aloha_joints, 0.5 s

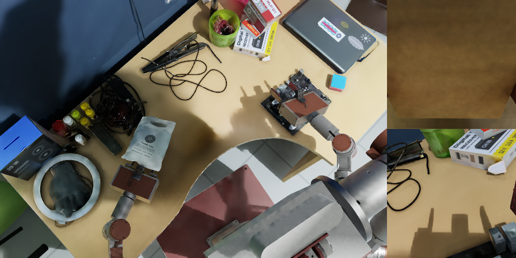R joints 70 -106 -55 -116 58 44 -47, 397 -416 151, 94 2 -34, -9 -95 -31, 84. L joints -77 -83 117 -105 -62 29 64, 461 129 55, 58 -78 -23, -80 -60 1, 64. Camera 127 151 1406, 24 -16 -96, -53 -85 1
[-1.335, -1.444, 2.042, -1.837, -1.082, 0.501, 1.122, 0.76, 1.226, -1.853, -0.966, -2.029, 1.007, 0.762, -0.814, 1.00]

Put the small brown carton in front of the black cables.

[-1.311, -1.409, 1.974, -1.859, -1.126, 0.495, 1.132, 0.28, 1.226, -1.853, -0.966, -2.029, 1.007, 0.762, -0.814, 1.00]
